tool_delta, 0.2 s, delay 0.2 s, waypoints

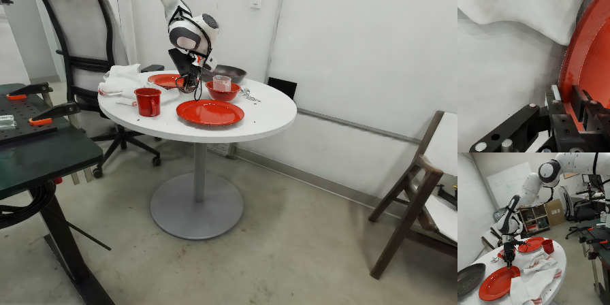R -173 314 1081, -32 85 42, -51 -53 68, 17. Camera 341, 6 52 85, 99 -11 0

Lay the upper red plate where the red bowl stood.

R502503499498500500523
